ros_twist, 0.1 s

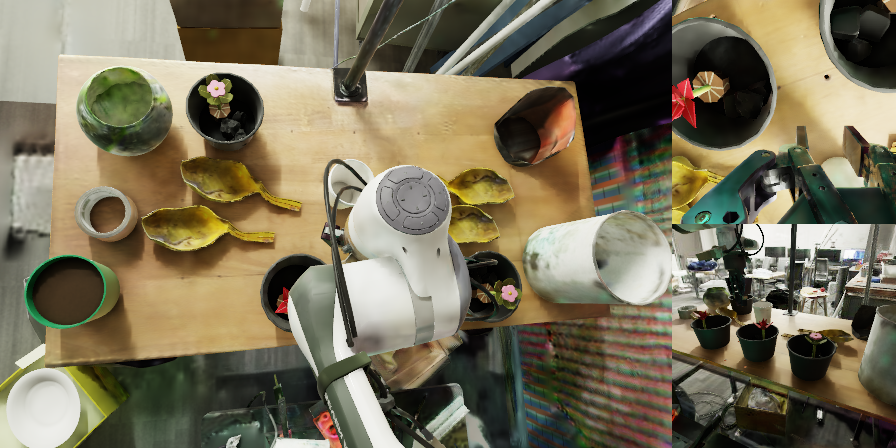R 511 29 160, -5 -10 -99, 30 95 -11, 29. Camera 444 211 842, 16 -21 -97, -2 -98 21

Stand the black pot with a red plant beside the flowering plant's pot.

twist: {linear: {x: -0.031, y: -0.023, z: 0.005}, angular: {x: -0.03, y: 0.01, z: 0.04}}
gripper: {position: 0.030}
